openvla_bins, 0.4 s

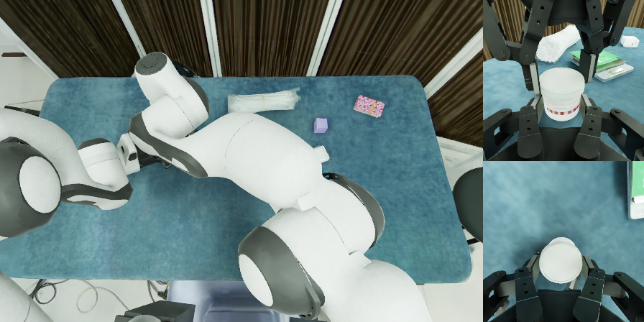R -180 -81 869, 2 37 93, 78 58 -25, 52. L -194 -60 897, 82 -31 48, 50 80 -34, 45. Camera 847, -2 -38 -93

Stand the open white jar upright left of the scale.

129 128 124 125 77 1 36 127 128 129 128 128 128 15
